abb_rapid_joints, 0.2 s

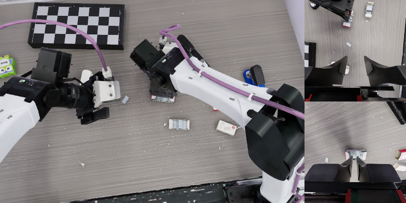R joints 37 122 90 -49 15 52, 340 -60 33, 28 -10 -95, -27 -96 2, 16. L joints -19 96 64 -39 41 63, 299 109 101, 1 -71 -71, -100 -1 0, 61. Camera 120 11 733, 27 -5 -96, -12 -99 2
T_ROB_R: MoveAbsJ [37.5,121.6,89.9,-48.5,15.3,52.1], vmax, fine, tool0;
T_ROB_R: g_MoveTo 15.8;
T_ROB_L: MoveAbsJ [-19.1,96.4,64.4,-38.7,41.0,63.0], vmax, fine, tool0;
T_ROB_L: g_MoveTo 61.1;

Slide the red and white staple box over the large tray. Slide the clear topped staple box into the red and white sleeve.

T_ROB_R: MoveAbsJ [36.0,114.3,86.5,-47.4,13.9,44.5], vmax, fine, tool0;
T_ROB_R: g_MoveTo 55.4;
T_ROB_L: MoveAbsJ [-19.7,101.2,67.6,-37.7,44.8,64.9], vmax, fine, tool0;
T_ROB_L: g_MoveTo 62.4;
